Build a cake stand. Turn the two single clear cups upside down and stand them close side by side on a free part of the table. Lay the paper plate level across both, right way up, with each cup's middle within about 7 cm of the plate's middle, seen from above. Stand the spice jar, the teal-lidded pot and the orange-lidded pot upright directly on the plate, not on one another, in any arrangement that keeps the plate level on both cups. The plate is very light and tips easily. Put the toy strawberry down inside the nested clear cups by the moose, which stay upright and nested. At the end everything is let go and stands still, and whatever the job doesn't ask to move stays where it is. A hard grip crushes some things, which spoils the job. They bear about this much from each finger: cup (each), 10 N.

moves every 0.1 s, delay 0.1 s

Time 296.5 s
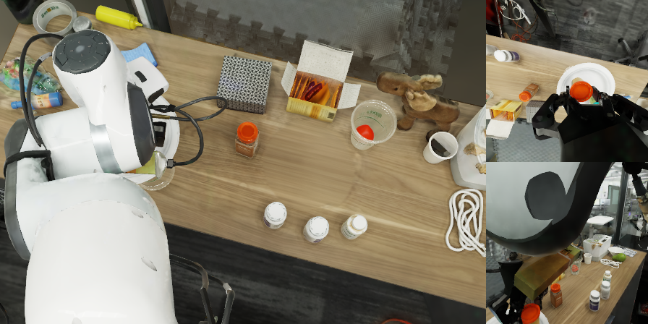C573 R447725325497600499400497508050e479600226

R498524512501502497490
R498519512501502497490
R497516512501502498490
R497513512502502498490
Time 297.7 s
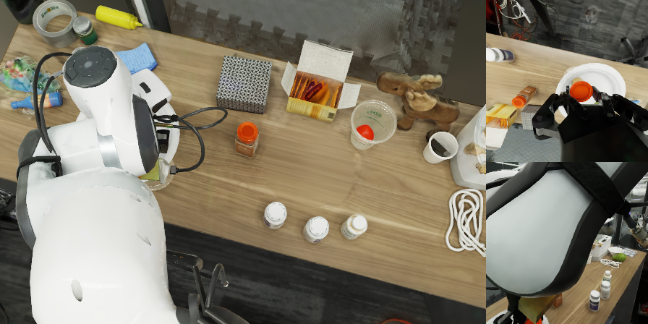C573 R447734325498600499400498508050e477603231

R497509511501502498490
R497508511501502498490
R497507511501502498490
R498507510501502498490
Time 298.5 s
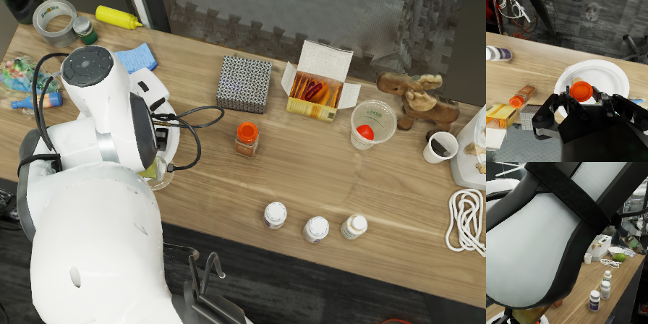C573 R446737328499600499400499509050e476605233

hold
R501498499
R501498498
R501498498
R501498498
R501498498
R501498498
R501498498
R501498498
R501498498
R501498498
R501499497
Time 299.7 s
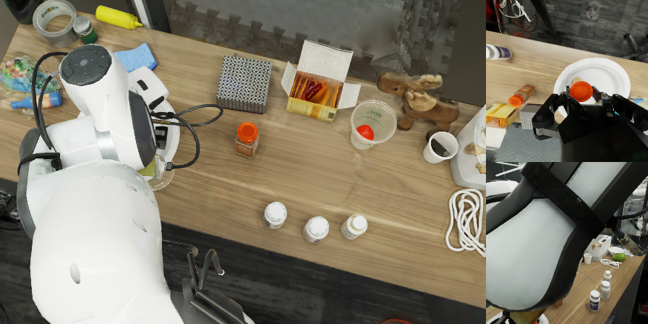C573 R446737329499600500400499510050e476606234

R501499497
R501500497
R501500497
R501500497
hold
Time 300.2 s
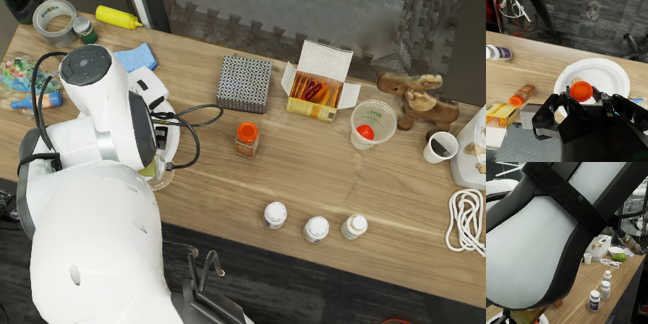C573 R446737328499600500400500510050e476606233

hold
hold
hold
hold
R500501501500500500519
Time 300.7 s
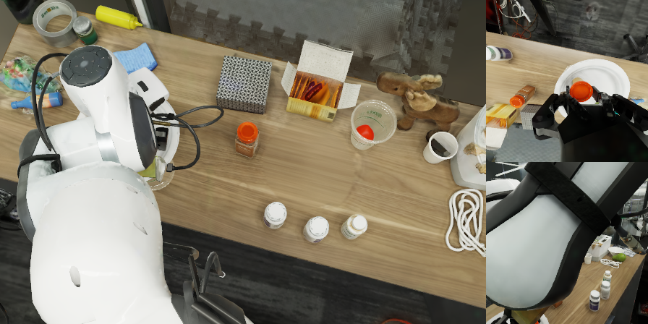C573 R446737328499600499400500510050e476605233

R500501501500500500519
R500501501500500500519
R500501501500500500514
R500501501500500500505
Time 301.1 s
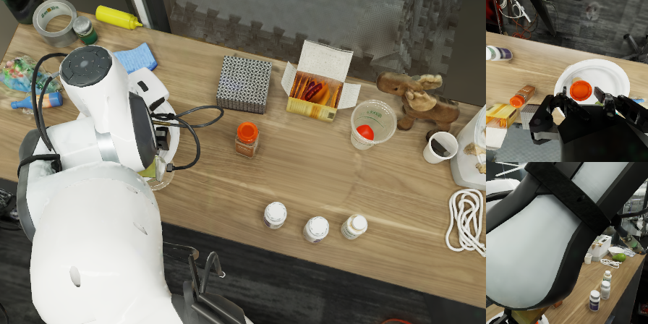C573 R446737328499600499400500510069e476605233

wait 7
R504479502
R508457503
R523458506
R536466508
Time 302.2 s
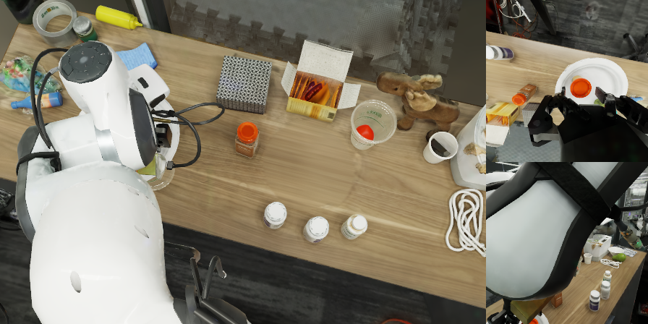C573 R448731329499600500401499510069e477604232

R546482509
R537495506
R537504505
R536508505
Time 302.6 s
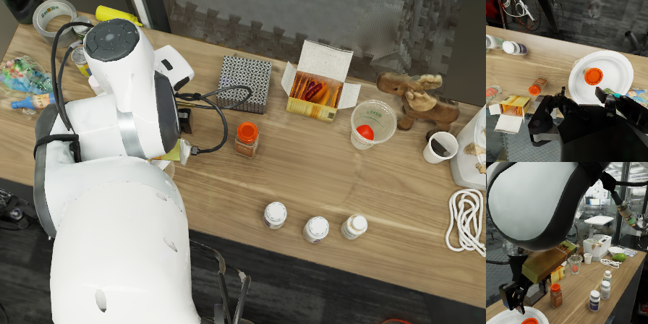C573 R460726333500600501401500511069e481601230

R540511507
R532510506
R533511508
R534511510
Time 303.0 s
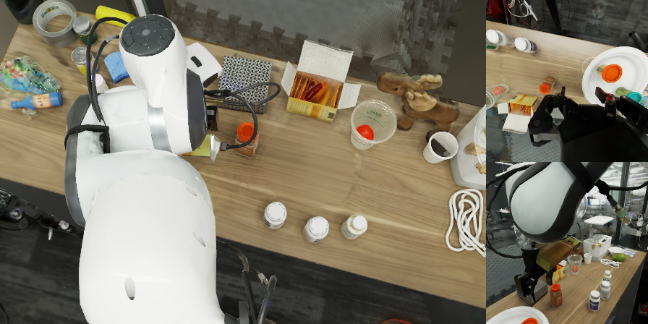C573 R471728334501600500401501510069e484602231

R538512513
R530511513
R531511516
R530512518
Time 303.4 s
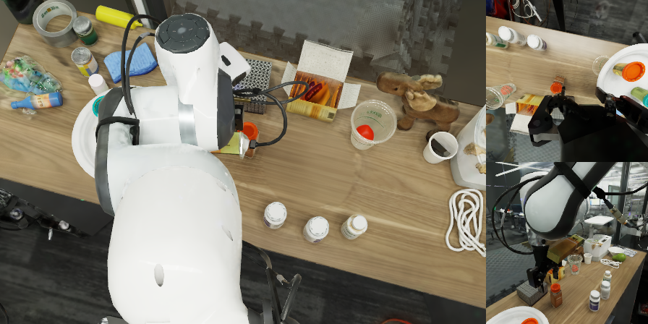C573 R483730335502600498400502510069e487603233

R531512519
R528512518
R523514517
R516515516
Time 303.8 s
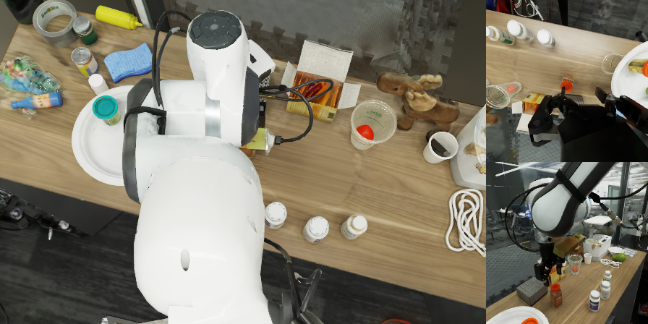C573 R493732337501600498400502510069e490605236

R512515515
R509514514
R507512513
R507510512
